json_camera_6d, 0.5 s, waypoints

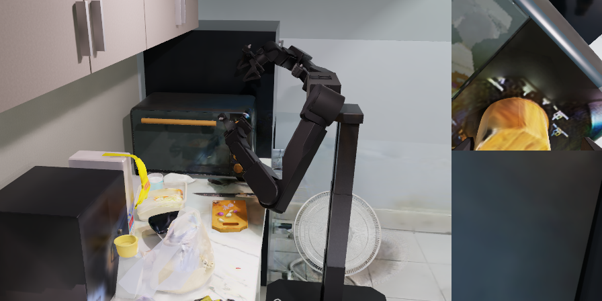R 76 -357 2076, -77 56 30, -23 -68 70, 99. L 60 -103 1938, 14 -35 93, 70 -63 -34, 61. Camera 839, 0 -94 -34
{"right": {"position": [0.076, -0.357, 2.076], "rotation": [-0.597, -0.470, -0.651, -0.228, -0.678, 0.699], "gripper": 0.099}, "left": {"position": [0.060, -0.103, 1.938], "rotation": [-0.697, -0.700, -0.158, 0.704, -0.625, -0.337], "gripper": 0.061}}

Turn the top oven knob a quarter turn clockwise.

{"right": {"position": [0.076, -0.357, 2.076], "rotation": [-0.597, -0.470, -0.651, -0.228, -0.678, 0.699], "gripper": 0.099}, "left": {"position": [0.056, -0.103, 1.945], "rotation": [-0.695, -0.702, -0.156, 0.706, -0.626, -0.330], "gripper": 0.062}}
